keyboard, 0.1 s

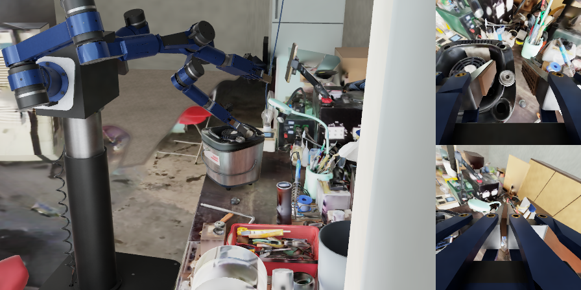R 161 454 1735, 77 44 47, 60 -25 -76, 0. L 85 701 1933, 67 66 34, 46 0 -89, 42. Camera 969, 0 37 93, 100 0 0

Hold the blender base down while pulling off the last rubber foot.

L> f14 w2
